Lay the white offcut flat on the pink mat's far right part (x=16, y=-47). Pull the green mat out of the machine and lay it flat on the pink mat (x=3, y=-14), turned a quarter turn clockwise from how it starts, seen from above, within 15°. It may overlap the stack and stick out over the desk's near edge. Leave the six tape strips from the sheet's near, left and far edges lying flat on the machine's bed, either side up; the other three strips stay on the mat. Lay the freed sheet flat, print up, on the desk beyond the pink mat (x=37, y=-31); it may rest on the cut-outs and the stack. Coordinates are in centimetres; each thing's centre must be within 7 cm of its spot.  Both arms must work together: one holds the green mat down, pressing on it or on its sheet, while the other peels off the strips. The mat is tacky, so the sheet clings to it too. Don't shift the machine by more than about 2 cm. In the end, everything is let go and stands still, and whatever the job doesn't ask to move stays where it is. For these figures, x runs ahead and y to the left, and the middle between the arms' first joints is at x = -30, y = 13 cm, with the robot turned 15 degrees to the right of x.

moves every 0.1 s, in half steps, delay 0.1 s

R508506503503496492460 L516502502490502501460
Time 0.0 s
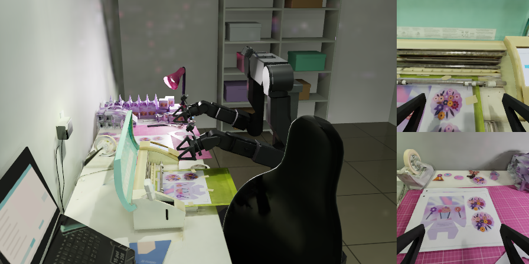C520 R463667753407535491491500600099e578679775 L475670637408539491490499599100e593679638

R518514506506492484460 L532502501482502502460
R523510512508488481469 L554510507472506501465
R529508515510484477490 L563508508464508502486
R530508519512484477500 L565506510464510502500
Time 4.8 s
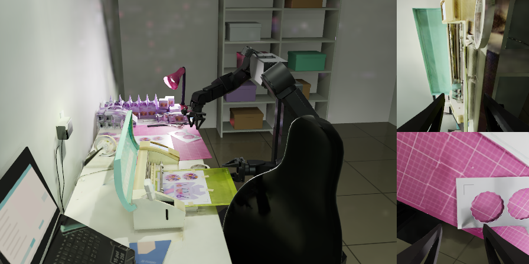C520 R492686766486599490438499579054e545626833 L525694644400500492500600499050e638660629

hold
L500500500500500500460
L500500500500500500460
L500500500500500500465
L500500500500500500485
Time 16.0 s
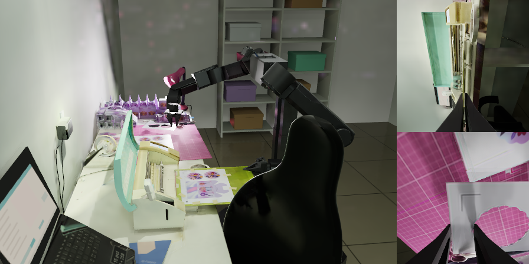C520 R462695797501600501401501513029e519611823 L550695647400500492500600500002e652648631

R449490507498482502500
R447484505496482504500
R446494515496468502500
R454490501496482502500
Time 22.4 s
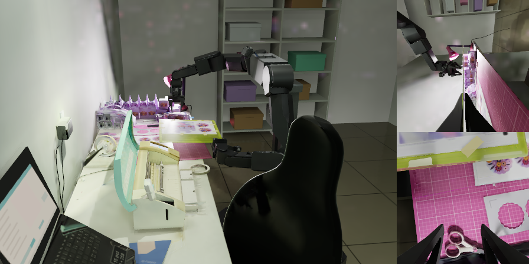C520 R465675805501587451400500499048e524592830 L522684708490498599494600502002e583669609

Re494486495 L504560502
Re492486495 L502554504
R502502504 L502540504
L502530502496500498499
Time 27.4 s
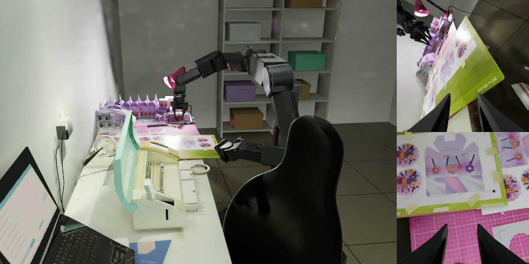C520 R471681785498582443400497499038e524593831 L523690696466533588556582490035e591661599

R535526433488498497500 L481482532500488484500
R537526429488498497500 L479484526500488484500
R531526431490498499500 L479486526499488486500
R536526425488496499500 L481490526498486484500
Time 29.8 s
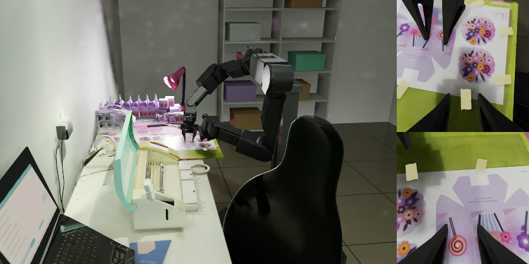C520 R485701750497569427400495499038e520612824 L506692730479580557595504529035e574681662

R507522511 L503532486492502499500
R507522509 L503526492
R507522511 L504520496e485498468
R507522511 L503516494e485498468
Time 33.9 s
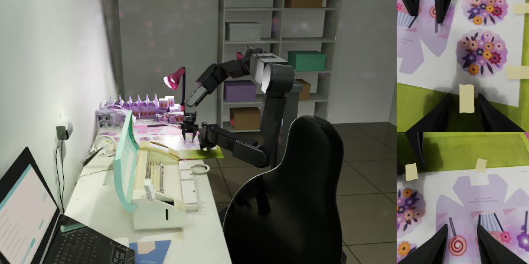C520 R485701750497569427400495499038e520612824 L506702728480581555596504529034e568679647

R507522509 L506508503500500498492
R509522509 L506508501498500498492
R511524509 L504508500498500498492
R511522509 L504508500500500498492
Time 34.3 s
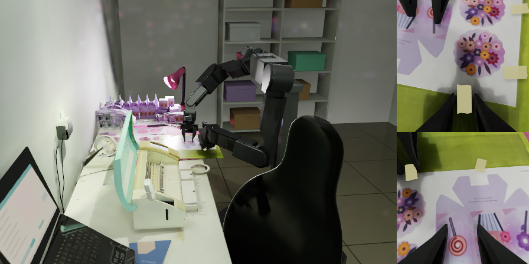C520 R484701750497569427400494499038e520612824 L506702728480581555596504529023e568679647

R511522509 L504508500500498498492
R511522509 L504508498498498498492
R511522509 L502508498498500500493
R511522507 L502506500498500500495
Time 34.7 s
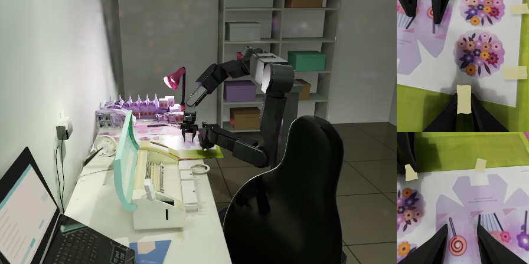C520 R484701750497569427400494499038e520612824 L506702728480581555596504529017e568679647

R511522509 L502508498498500498495
R511522509 L502506498498500498506
R511524509 L504506500
R511522507 L500498500
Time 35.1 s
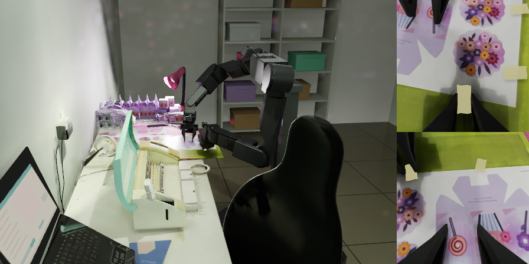C520 R484701750497569427400494499038e520612824 L506702728480581555596504529017e568679647

R511522507 L494488499
R511522509 L494486499
R511522511504500496500 L496482504
R511524513504500496500 L498476504e487496493
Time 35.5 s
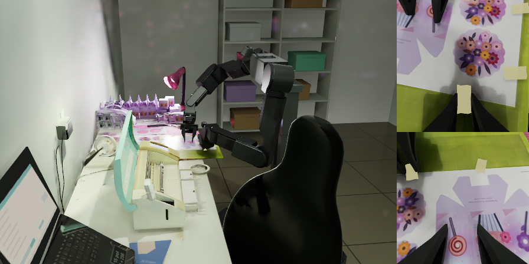C520 R484701750497568427400494499038e520612824 L506702727482582553596503529017e567679646

R511524513506500497500 L498472504e485496490
R509524515506502497500 L496466504501502506500
R509522513506502497500 L495460506503500506500
R511522515506502497500 L495468506503502506500
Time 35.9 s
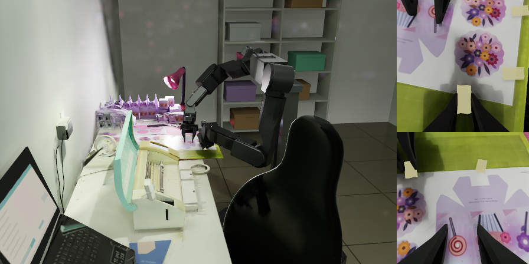C520 R484701750497568427400494499038e520612824 L506701727482583552595502530017e566679646

R511522513506502497500 L495474508506502505500e490496495
R511522513504502496500 L495478506504500504500
R511522513504502496500 L498484502
R511524515504502496500 L502484504
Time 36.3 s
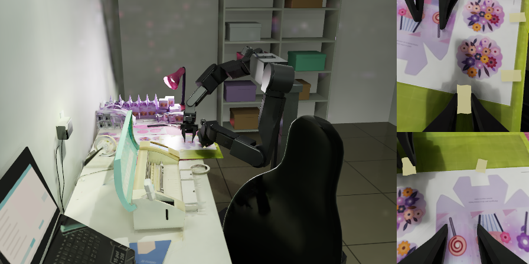C520 R484701750497568427400494499038e520612824 L506699728482582553595502530017e565678645

R511524515506502497500 L502486504
R511524515507502495500 L500490502
R511522515507500495500 L500496500
R509522515506502497500
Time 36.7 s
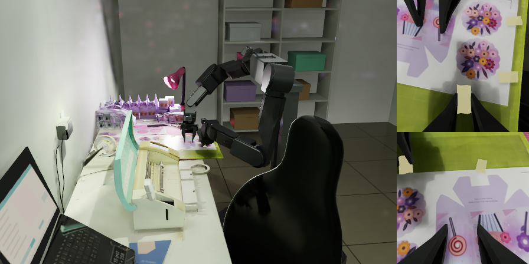C520 R484701749497568427400494499038e520612824 L506697728481582554595503530017e565678645

R509522515506502497500
R511522515506502497500
R511522515504502496500
R511522515504502496500
R511522515506502497500 L500472500
R511524515506500497500 L498444498
R511522515505500494500 L488436479506486503500
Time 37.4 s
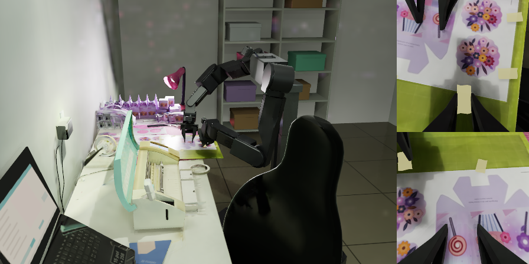C520 R484701749497568427400494499038e520612824 L507694726482584552596503529017e565678644

R511522515506502497500 L476446453506472505500e505498470
R509524515506502497500 L486468458506478501500e506496464
R511522515506502497500 L493488447500480500500
R511522515506502497500 L490488443502472498500
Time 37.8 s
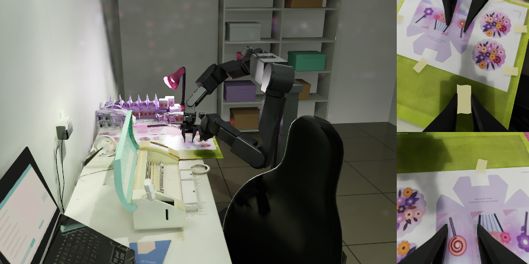C520 R484701749497568427400494499038e520612824 L503687718472582549589504545017e566678640

R511522515506502497500 L492486455504478500500
R511522515504502496500 L491492445502474498500e521498470
R511522515504502496500 L486490434502466498500e521496468
R511524515506502497500 L493492449500478500500
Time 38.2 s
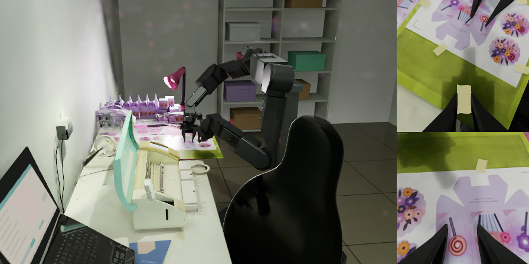C520 R484701749497568427400494499038e520612824 L499684707462581544578503562017e570678637

R511524515507502495500 L495492451502478498500
R511522515506502497500 L488488443502470498500
R511522515506502497500 L491492449500476498500
R511522515506502497500 L493494449502476498500e513496475
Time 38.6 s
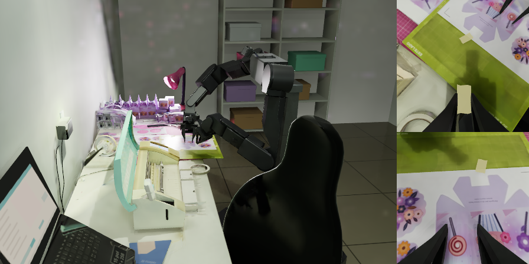C520 R484701749497568427400494499038e520612824 L497682697456582537568503574017e573677633

R511522515504502496500 L488492437502468498500e513494473
R511522515504502496500 L493494447498478500500
R510522517507502495500 L493492451502478498500
R510524517507502495500 L488494441504472498500
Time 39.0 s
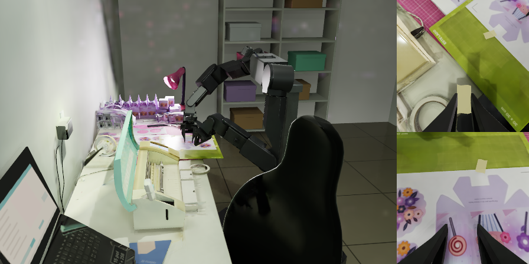C520 R484701749497568427400494499038e520612824 L495680687450582530554502584017e575676628

R509522515506502497500 L488494439502474500500e512494477
R508522517506502497500 L490500437500482498500e506488460
R511522515506500497500 L487502430498486498500
R511522515506500497500 L479500424500484500500
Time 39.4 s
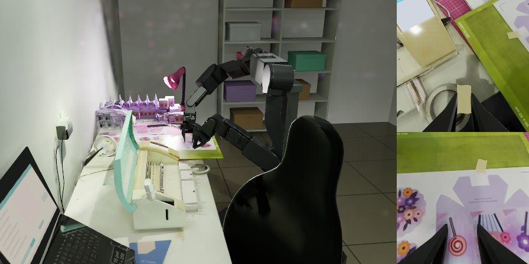C520 R484701749497568427400494499038e520612824 L493680674447582522541502591017e577675624

R511522515506502497500 L483498450502488500500
R509522515506502497500 L483504446500492500500e499480454
R511522515506500497500 L482508440502494500500e498472441
R510522517506500497500 L479514411494492497500
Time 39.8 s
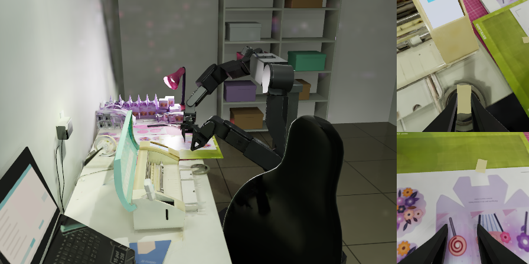C520 R484701749497568427400494499038e520612824 L490678666445581521537500593017e578673618

R511522515506502497500 L486514442498492496500
R508522517506502497500 L481510446500492498500
R511522515504500496500 L480510440502494498500e500472456
R511522515506500497500 L477512411498490498500e504462440
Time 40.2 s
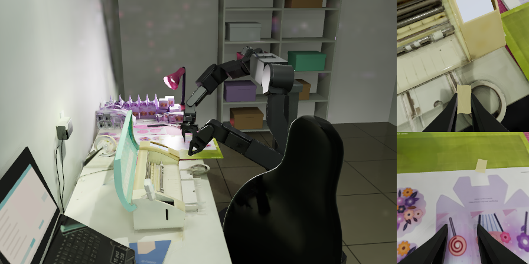C520 R484701749497568427400494499038e520612824 L487680654445581520534500594017e579667608

R510524517506502497500 L485510432496492498500
R511522515506502497500 L485510444500492498500
R511522515507502495500 L482512440502492498500
R511522515507502495500 L478514415498490498500
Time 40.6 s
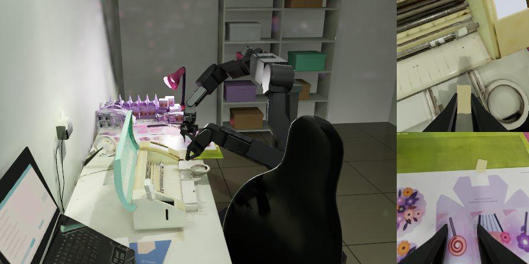C520 R484701749497568427400494499038e520612824 L484681642444581517530501595017e579662600

R510522517506502497500 L484510436498492498500e501472466
R509522515506502497500 L484510440500492498500e499474470
R511522515506500497500 L482510436502494498500
R511522515506502497500 L480516418500490496500
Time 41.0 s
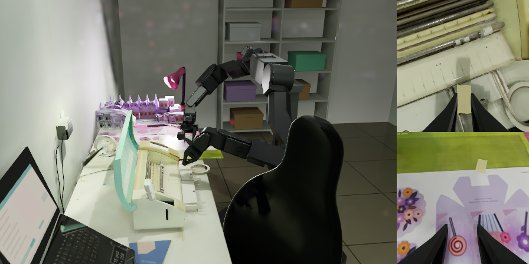C520 R484701749497568427400494499038e520612824 L482682632443581515527501596017e580658595

R510522517506502497500 L484510436498490498500
R511522515506500497500 L484508440500492498500
R511522515504500496500 L482510436502494498500
R510522517506502497500 L479510409500490498500
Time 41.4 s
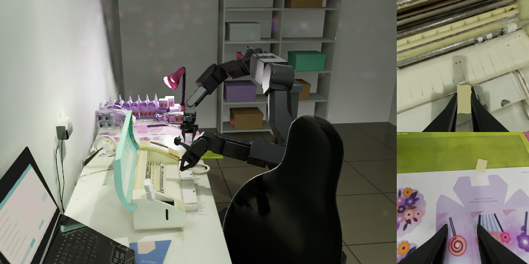C520 R484701749497568427400494498038e520612824 L478684620444582514524501597017e580654591

R510524517506502497500 L485506432500490498500
R511522515507502495500 L488510439500490498500
R510522517507502495500 L484512436502492500500
R510522517506502497500 L482512414502490498500
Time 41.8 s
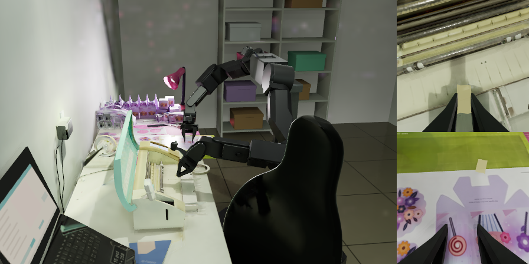C520 R484701749497568427400494499038e520612824 L476685609443581511521501598017e580650588

R509522515506502497500 L487506430500492498500
R510522517506502497500 L492510443500494498500
R511522515504502496500 L492514455
R511522515504500496500 L493514447502494498500
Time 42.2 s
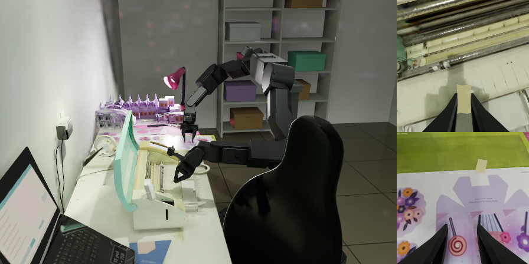C520 R484701749497568427400494499038e520612824 L474687599443582510520502598017e579647585

R510524517507502495500 L495510451502494498500
R510524517507502495500 L496508461
R508522517506502497500 L497506474
R508522517506502497500 L498508482
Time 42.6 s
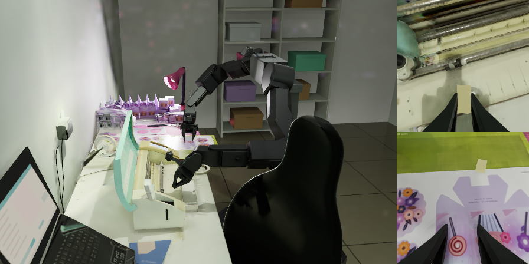C520 R484701749497568427400494499038e520612824 L473688593444582509519501598017e578645584

R510522517506502497500 L499512488
R510522517506500497500 L499516488
R510522517506500497500 L499518488
R508522517506502497500 L499520490
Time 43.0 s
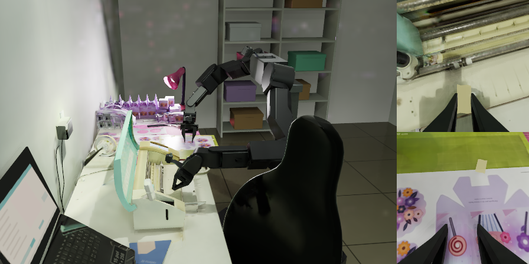C520 R484701749497568427400494499038e520612824 L473689592443582510518501598017e578645584

R508522517506502497500 L499518492
R510522517506502497500 L500514496
R510522517506502497500 L500510500
R511522515506500497500 L498508502
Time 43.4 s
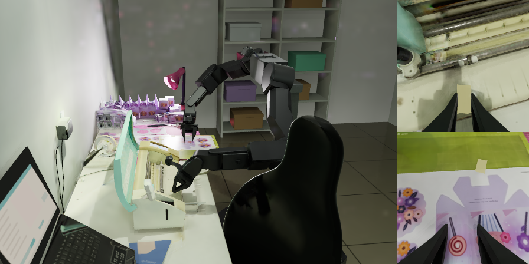C520 R484701749497568427400494499038e520612824 L473691590443582509518501598017e578645584

R511522515506500497500 L498508502
R510522517506502497500 L498508502
R510522517506502497500 L500506502
R511522515506500497500
